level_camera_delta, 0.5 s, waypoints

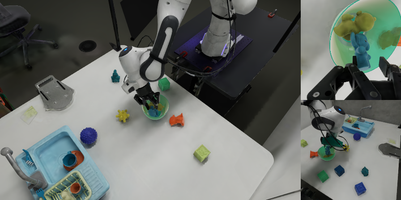R 14 884 545, 34 91 -25, 91 -39 -17, 47. Camera 989, 0 83 56, 100 0 0

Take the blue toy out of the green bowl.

R500518495500500503501
